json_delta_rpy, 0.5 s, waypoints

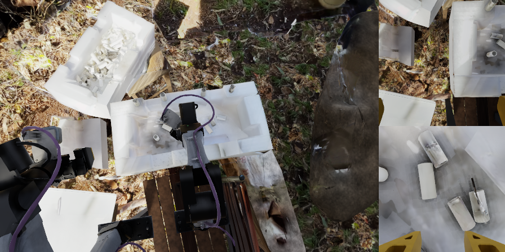R 376 -112 82, 32 27 -91, 72 -69 4, 32. L 275 194 385, 47 0 -88, 0 -100 0, 93. Camera 167 -130 973, 23 -3 -97, -16 -99 0

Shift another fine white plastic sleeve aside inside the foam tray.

{"right": {"position": {"x": 24.6, "y": -22.0, "z": 12.2}, "rotation": {"roll": 8.8, "pitch": 0.4, "yaw": -51.8}, "grip": 0.36}, "left": {"position": {"x": -0.1, "y": -0.3, "z": 0.1}}}
